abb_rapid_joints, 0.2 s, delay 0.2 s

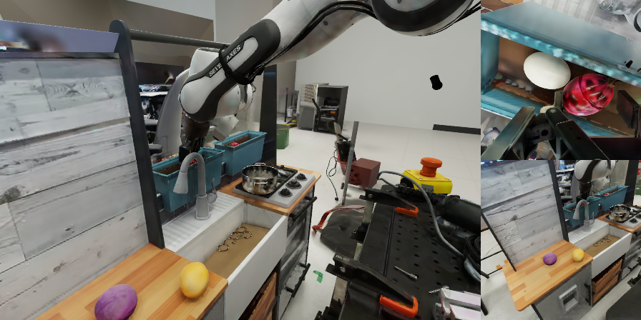R joints -2 77 -3 -48 2 147 -27, 861 -58 263, 35 -4 -94, -36 92 -18, 59. Camera 299 455 542, 55 -76 -34, -81 -58 0
MoveAbsJ [-2.1,77.1,-3.4,-48.4,2.3,146.9,-27.3], vmax, fine, tool0;
g_MoveTo 58.9;

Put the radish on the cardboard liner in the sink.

MoveAbsJ [-2.6,80.0,-2.9,-45.1,2.3,147.9,-28.7], vmax, fine, tool0;
g_MoveTo 58.7;
